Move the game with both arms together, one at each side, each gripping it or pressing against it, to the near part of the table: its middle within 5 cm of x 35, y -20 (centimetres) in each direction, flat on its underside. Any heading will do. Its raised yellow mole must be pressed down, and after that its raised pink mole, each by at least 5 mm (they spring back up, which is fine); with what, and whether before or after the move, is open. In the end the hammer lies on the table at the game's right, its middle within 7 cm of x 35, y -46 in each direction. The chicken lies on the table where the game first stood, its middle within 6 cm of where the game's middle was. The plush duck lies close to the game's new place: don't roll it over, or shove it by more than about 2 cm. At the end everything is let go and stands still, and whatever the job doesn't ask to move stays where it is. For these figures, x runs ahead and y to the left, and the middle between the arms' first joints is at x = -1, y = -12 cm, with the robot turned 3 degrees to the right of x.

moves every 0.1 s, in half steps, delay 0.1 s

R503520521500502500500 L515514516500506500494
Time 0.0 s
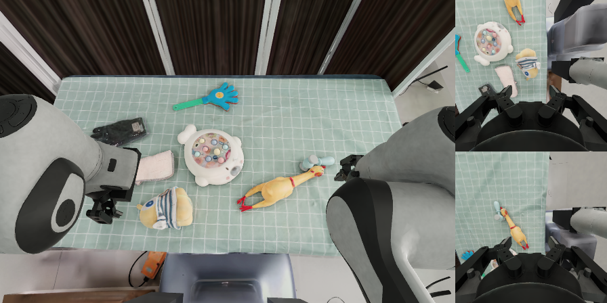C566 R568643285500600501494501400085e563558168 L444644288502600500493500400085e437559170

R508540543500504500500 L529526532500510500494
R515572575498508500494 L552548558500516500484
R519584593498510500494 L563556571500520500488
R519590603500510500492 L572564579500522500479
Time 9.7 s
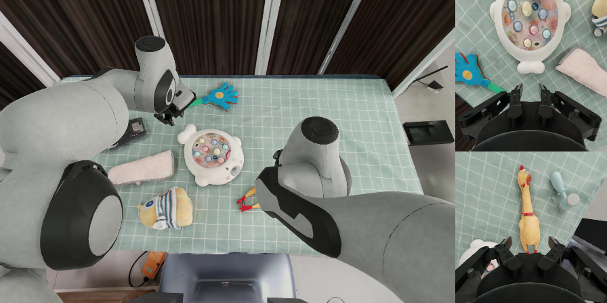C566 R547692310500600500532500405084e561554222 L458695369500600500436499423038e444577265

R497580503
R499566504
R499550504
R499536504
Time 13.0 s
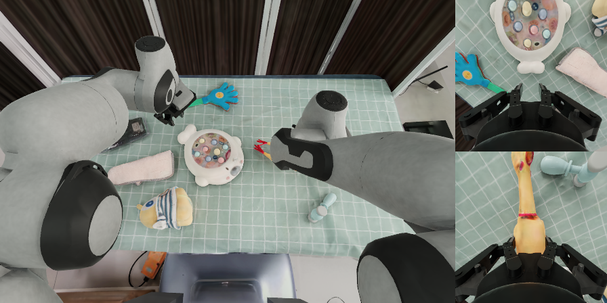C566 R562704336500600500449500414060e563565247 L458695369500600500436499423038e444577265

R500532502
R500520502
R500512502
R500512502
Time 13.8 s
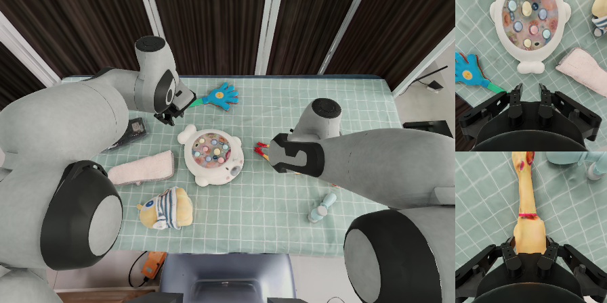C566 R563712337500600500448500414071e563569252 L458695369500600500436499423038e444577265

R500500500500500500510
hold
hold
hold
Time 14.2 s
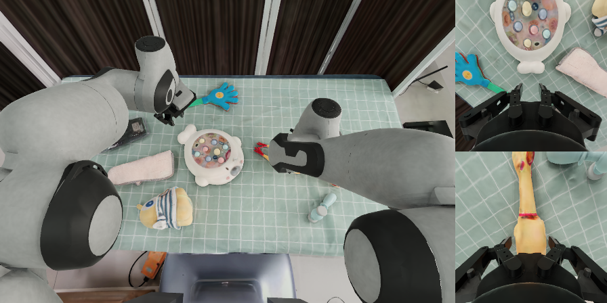C566 R563712337500600500448500414085e563569252 L458695369500600500436499423038e444577265

R500474500
R500446500
R483410492
R467398484
R419436468499508498500
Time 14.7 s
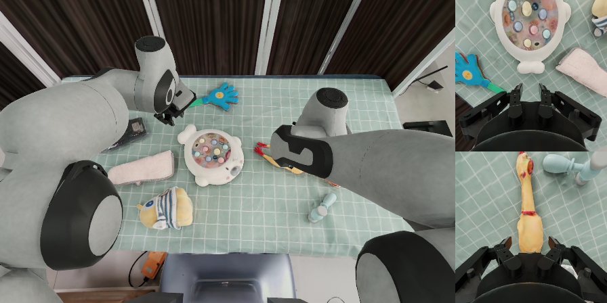C566 R561699337499600501449500414085e562565246 L458695369500600500436499423038e444577265

R388478459499514498500
R369512455500512498495
R376506460502510500495
R393498464500510500495
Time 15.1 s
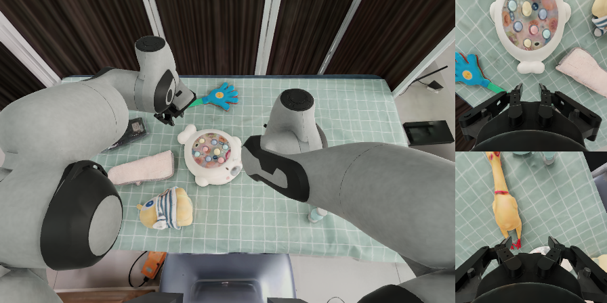C566 R537694329499600500442500418081e556560238 L458695369500600500436499423038e444577265

R399500466500510498500
R426502474500508498500
R449502482
R483502494
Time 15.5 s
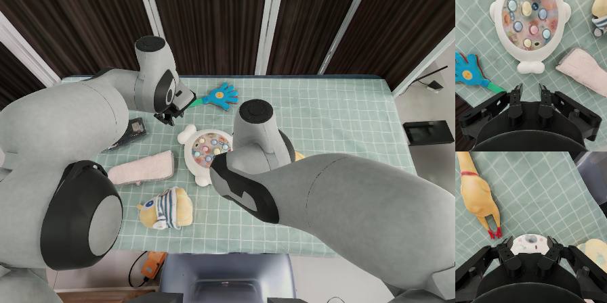C566 R517694322500600500438500422078e552560236 L458695369500600500436499423038e444577265

hold
hold
hold
hold
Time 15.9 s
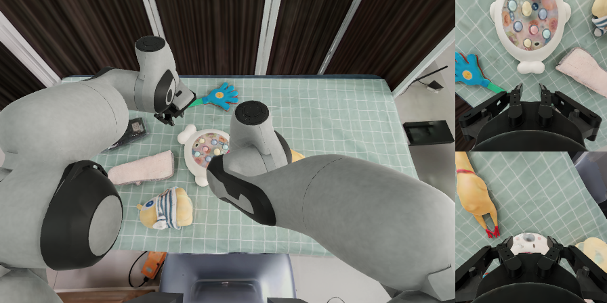C566 R516694322500600500437500422078e551560236 L458695369500600500436499423038e444577265

hold
R497524503 L498520501
R495548505 L496540501500498500500
R494574507 L498562501
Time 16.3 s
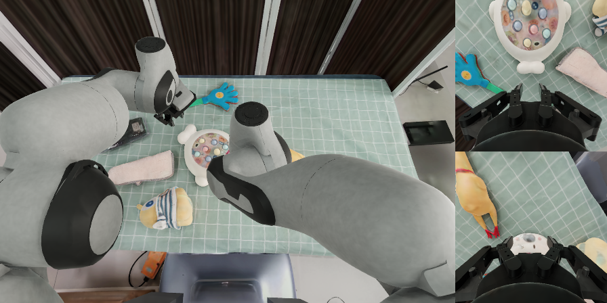C566 R516697322500600500437500422078e551561238 L458697369500600499437499423038e444578266

R497578505 L500564502
R499562506 L502552500
R497546505 L502540500
R494534507 L502530499
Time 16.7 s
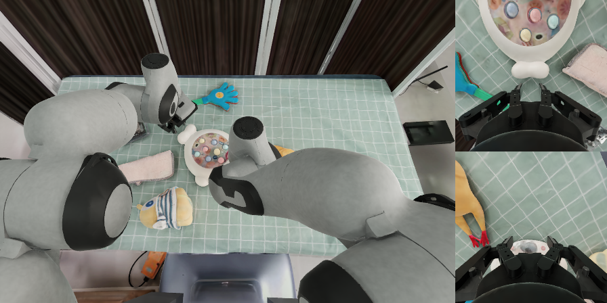C566 R516712322500600500437500422078e547568247 L458709369500600499437500422038e444583270

R492534506 L505528497
R492522508 L507518496
R489506510 L508506494
R491494510 L508496494
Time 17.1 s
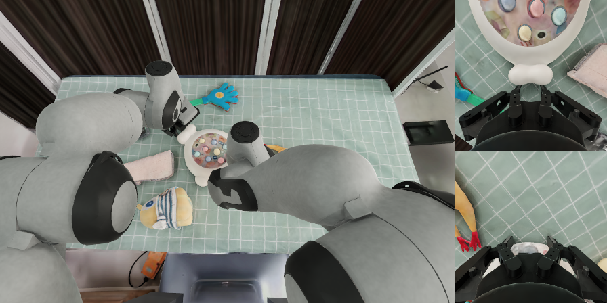C566 R514718324500600500437500422078e546571251 L459714368500600499437500422038e445585272

R492496506 L506496493
R490498506 L506498491
R487500509 L509500490
R480500516 L516500483
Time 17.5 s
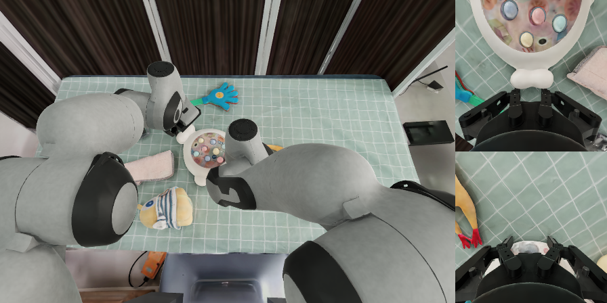C566 R513717325500600500437500422078e545571251 L460714368500600500437500422038e445585271

R473500520 L526500477
R470492522 L528494476
R468482523 L531488474
R468474523505498503500 L530484476
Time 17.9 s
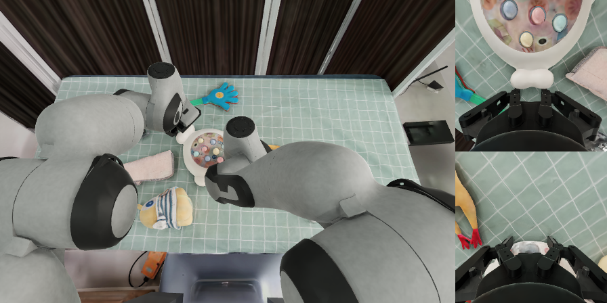C566 R513717325502600498437499422078e545572252 L460712367499600502438501422038e446583270

R468468523505500503500 L530484476495502497500
R470456524507500506500 L530480476495500497500
R472448522507500506500 L531474474495500497500
R472460522507498506500 L531484474495500497500
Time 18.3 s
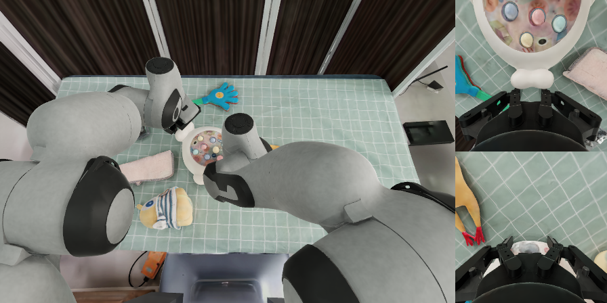C566 R513714325502600498437499422078e545571250 L460707368498600502437501422038e445581268

R471476520505498505500 L529500472493500496500
R470490522505500505500 L529512474493500496500
R470486524507500506500 L530508476495502497500
R469482526507500506500 L532504479
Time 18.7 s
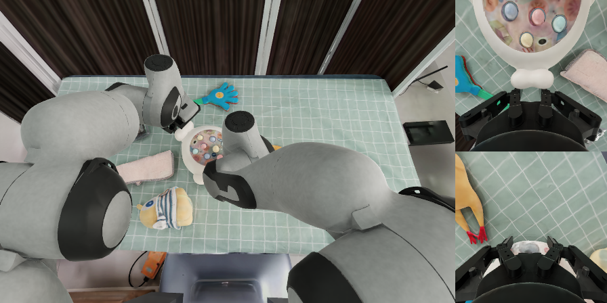C566 R513712325502600497437499422078e546569249 L460706367498600502438500422038e445580267

R469484526507500506500 L530506478
R470484524507500506500 L530506476
R470484524507500506500 L530506476
R485484505507500506500 L543506459
R497484485507500506500 L556506439
R519482455507498506500 L573506410
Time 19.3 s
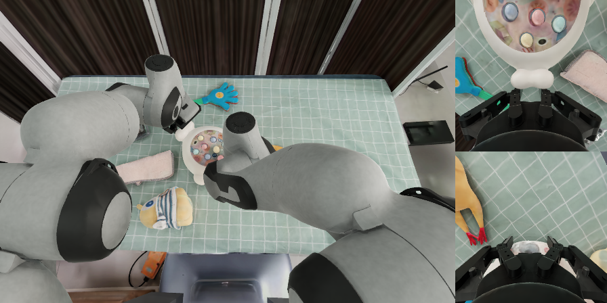C566 R514712323502600497437499422078e546568247 L461705365499600501437500422038e446578266

R526480442507498506500 L580504398
R536482428507498506500 L587504385
R539484423507498504500 L590504380
R543484422507498504500 L593504378
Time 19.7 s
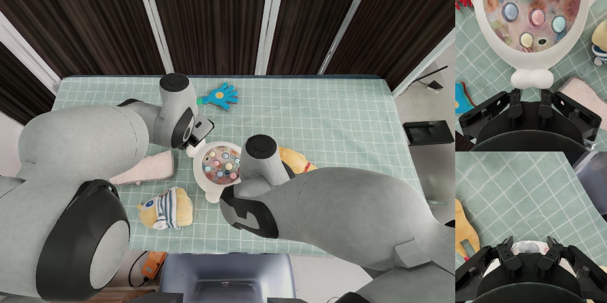C566 R526712305502600497437499423078e551561238 L473705348499600501437500422038e449571258

R543484422507498504500 L590504380
R536484435507498504500 L583504392
R530484443507498504500 L575504403
R514490466507496504500 L559508426
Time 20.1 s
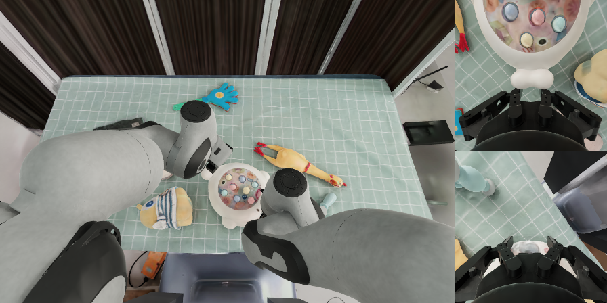C566 R539711286502600497436499423078e556556227 L486706328499600500437500422038e453565249

R507496479507496504500 L552512438
R494506499507498504500 L538520460
R487512509507498504500 L531524472
R482510523506496501500 L525524483
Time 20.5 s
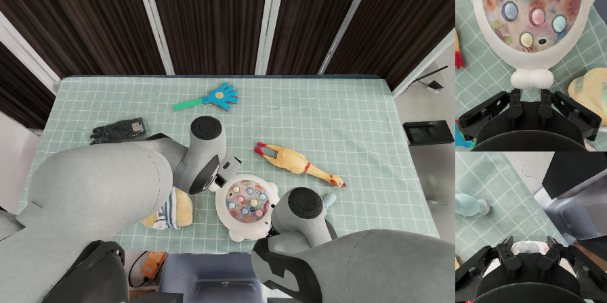C566 R544713278501600498437499423078e558555224 L491708320499600500437500422038e454564247

R480508524506496501500 L524522485
R480500524506498501500 L524514485
R478500522506498501500 L524510485
R478500522506498501500 L523510483
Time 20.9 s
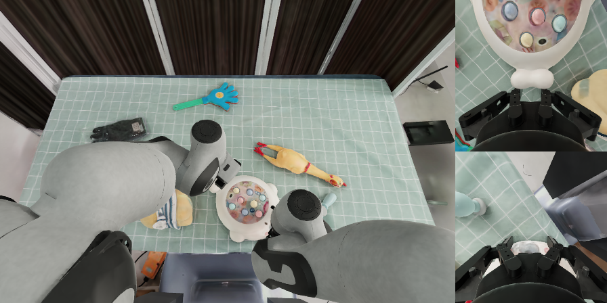C566 R545716278501600498437499423078e557556228 L492711320499600500437500422038e455566249

R478500524506498501500 L522512485
R483496519506498501500 L519510488
R488494516505498503500 L517506490
R498494508505498503500 L507502497
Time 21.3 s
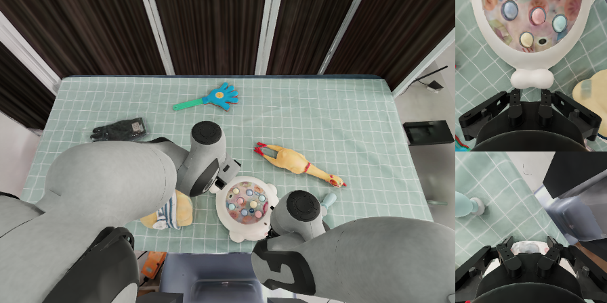C566 R545717278501600498437499423078e557556229 L491713321499600500437500422038e455566250

R508494500 L497502503
R505494497 L497502503
R503498495
hold
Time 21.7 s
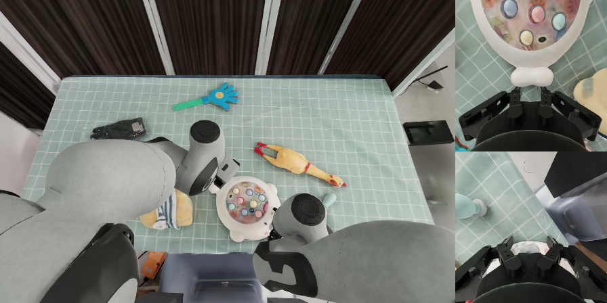C566 R545716278500600500437500422078e557556229 L491713321500600500437500422038e455567251

hold
hold
hold
R505474497 L497472503
